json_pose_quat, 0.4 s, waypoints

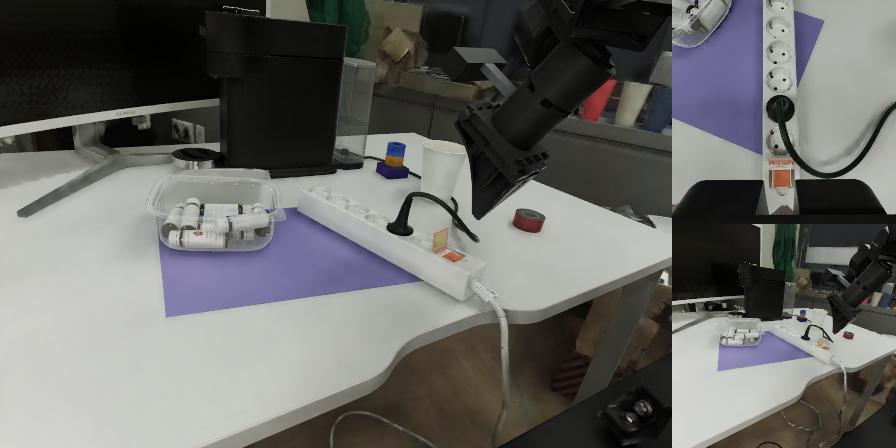R 378 -137 116, 51 12 -85, 25 -97 1, 0. Camera 58 271 308, 76 -48 -43, -49 -87 10
{"arm": {"position": [0.378, -0.137, 0.116], "rotation": [0.030, -0.954, -0.123, -0.272], "gripper": 0.000}}

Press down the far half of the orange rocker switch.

{"arm": {"position": [0.377, -0.139, 0.102], "rotation": [0.042, -0.956, -0.132, -0.257]}}
